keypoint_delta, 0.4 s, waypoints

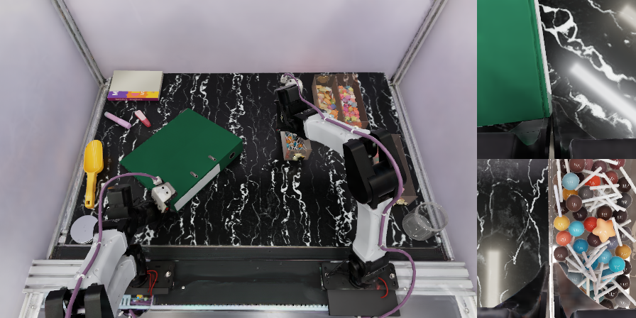R 135 861 650, -6 69 72, 100 4 4, 2. L -214 922 360, 64 57 51, 63 -1 -77, 3. Camera 949, -1 86 51, 100 2 0

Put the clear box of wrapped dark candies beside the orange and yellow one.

R521507584518506497509504495 L500500500498500503503500496
